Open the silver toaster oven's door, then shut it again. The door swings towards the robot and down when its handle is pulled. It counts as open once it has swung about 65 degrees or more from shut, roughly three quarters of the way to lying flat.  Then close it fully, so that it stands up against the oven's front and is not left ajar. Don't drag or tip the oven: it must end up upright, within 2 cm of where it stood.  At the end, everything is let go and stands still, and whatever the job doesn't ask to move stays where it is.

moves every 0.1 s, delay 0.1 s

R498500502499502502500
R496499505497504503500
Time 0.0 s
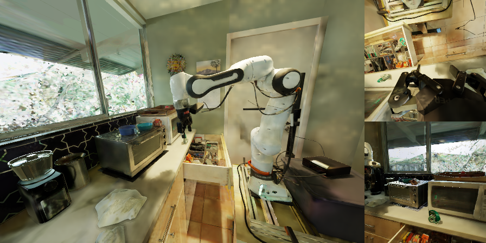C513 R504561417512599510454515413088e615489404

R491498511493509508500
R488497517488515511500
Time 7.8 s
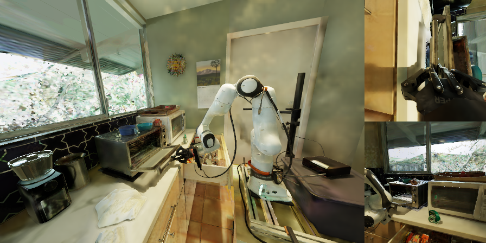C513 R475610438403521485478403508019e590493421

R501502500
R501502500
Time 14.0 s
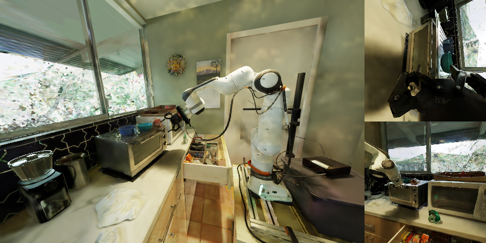C513 R461558459415550483447418522088e609489414

R515496491497498501500
R514495492497498501500
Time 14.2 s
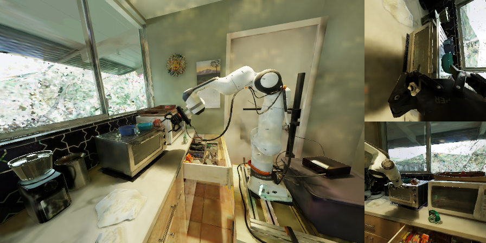C513 R461559458415550482447418522088e610489414

R513494493498498501500
R510494495
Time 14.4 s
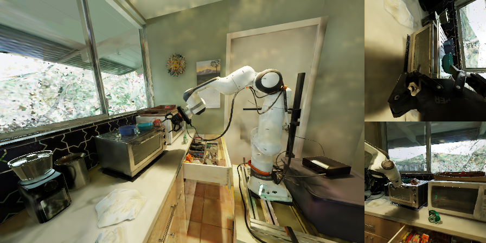C513 R463558458415549481447418522088e611489413

R507496497
R503499499
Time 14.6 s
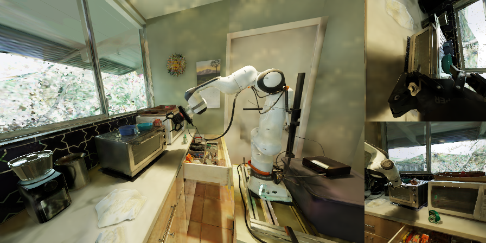C513 R464557457415549479448418523088e613489413

hold
R498502501
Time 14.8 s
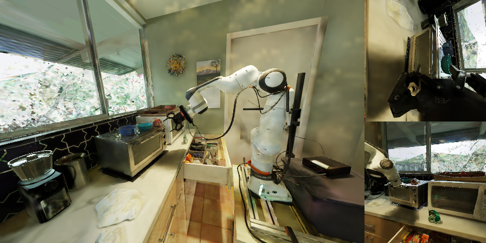C513 R465556456415548479448418523088e614489412

R497502501
R497502501
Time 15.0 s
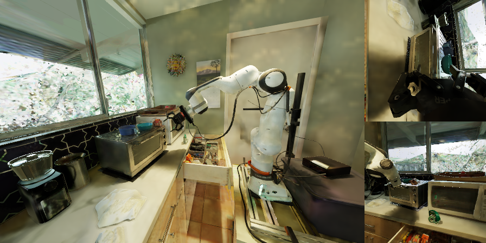C513 R466557456415549479448418522088e614489412

R497501501
R497501501
R497501501
R497501501
R497501501
R497500501
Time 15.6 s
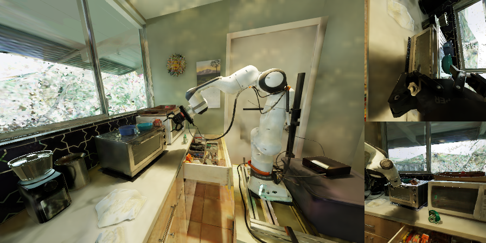C513 R466557456415549479447418523088e614489412

R497499501
R497498501
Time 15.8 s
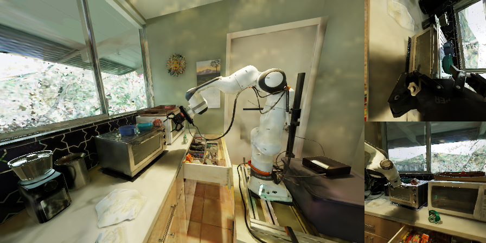C513 R465557456415549479447418523088e614489413

R497498501
R498499501
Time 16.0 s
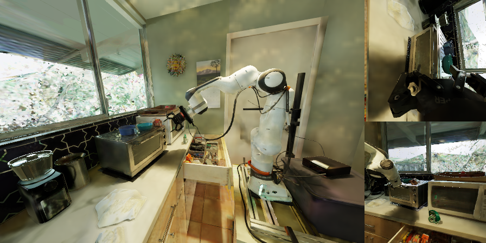C513 R465557456415549479447418522088e613489413

hold
hold
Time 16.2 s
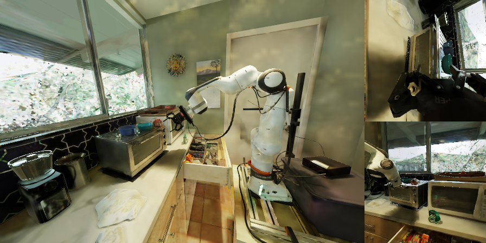C513 R465557457415549479447418522088e613489413

hold
hold
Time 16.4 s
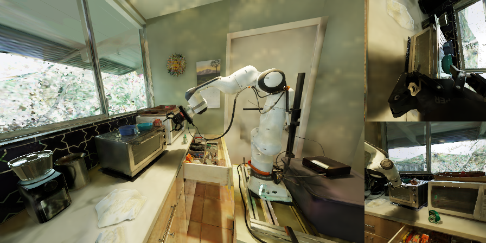C513 R465557457415549479447418522088e613489413

hold
hold
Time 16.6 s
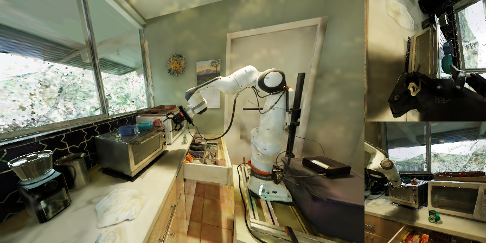C513 R465557456415549479447418522088e613489413

hold
hold
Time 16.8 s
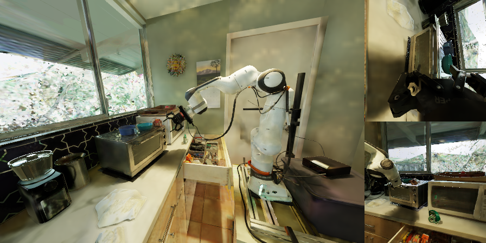C513 R465557456415549479447418522088e613489413

hold
hold
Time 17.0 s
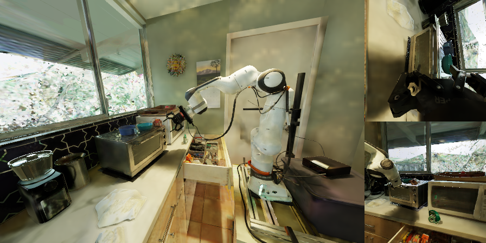C513 R465557456415549479447418522088e613489413

hold
hold
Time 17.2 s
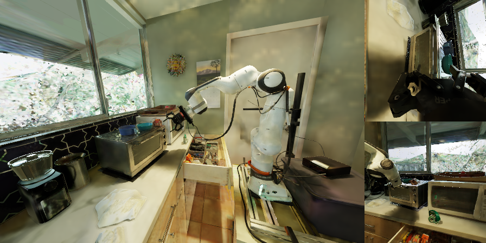C513 R465557456415549479447418522088e613489413

hold
hold
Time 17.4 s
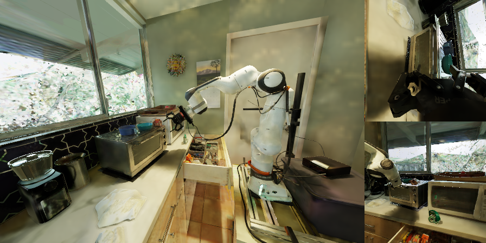C513 R465557456415549479447418522088e613489413

done
